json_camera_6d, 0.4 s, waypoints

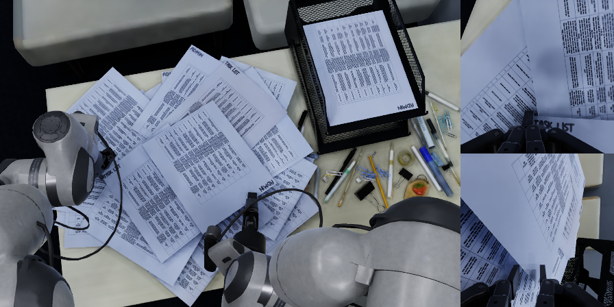R 51 115 1200, 8 -67 74, 4 -74 -67, 28. L -329 52 1265, 1 28 96, 78 -60 17, 0. Camera 1261, 0 -28 -96
{"right": {"position": [0.051, 0.115, 1.200], "rotation": [-0.996, -0.080, 0.031, 0.038, -0.737, -0.675], "gripper": 0.028}, "left": {"position": [-0.329, 0.052, 1.265], "rotation": [-0.624, -0.749, 0.224, 0.781, -0.601, 0.169], "gripper": 0.000}}

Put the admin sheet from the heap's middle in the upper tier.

{"right": {"position": [0.051, 0.108, 1.202], "rotation": [-0.997, -0.076, 0.027, 0.038, -0.738, -0.674], "gripper": 0.025}, "left": {"position": [-0.329, 0.053, 1.265], "rotation": [-0.625, -0.748, 0.224, 0.781, -0.601, 0.170], "gripper": 0.000}}
